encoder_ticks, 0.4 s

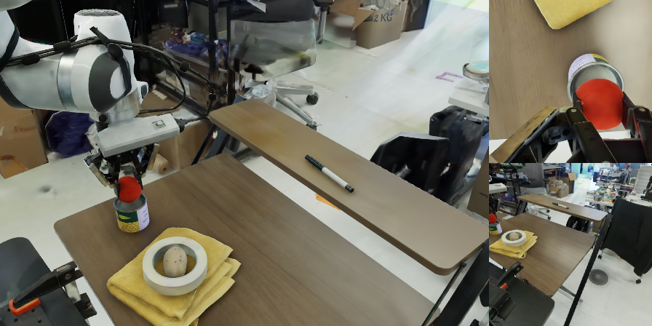R joints 12 40 16 -113 -21 151 -43, 524 295 89, -1 1 -100, -100 8 1, 39. Camera 252 -408 638, 52 64 -56, 78 -63 0
2181,2502,2236,760,1810,3762,1564,39

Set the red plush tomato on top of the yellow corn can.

2184,2506,2233,765,1803,3759,1572,0
